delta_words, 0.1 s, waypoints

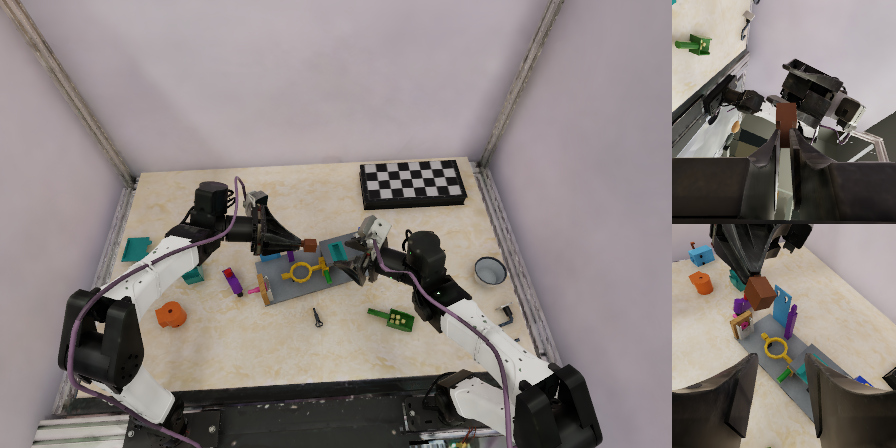R 16 737 425, -88 13 46, 45 -10 89, 50. L -92 717 443, 96 24 11, 20 -93 31, 12. Camera 983, 0 83 56, 100 0 0

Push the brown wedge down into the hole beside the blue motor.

R left 10 down 4 near 10 tipaway 22 ccw 7 tipright 2 open 1 L left 2 down 14 near 8 tipnear 2 cw 2 tipright 1 close 12
